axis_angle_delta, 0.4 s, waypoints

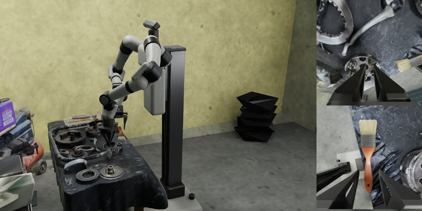R 268 56 21, 7 41 -91, 98 -18 0, 50. L 372 236 41, 1 -1 -100, -65 -76 0, 20. Base. Camera 682 1803 816, -33 -88 -34, -94 35 0

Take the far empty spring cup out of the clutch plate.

right position: 0.0 0.0 0.0; gripper: 5.0
left position: 0.0 0.0 -0.5; gripper: 2.0
base: 0.0 0.0 0.0
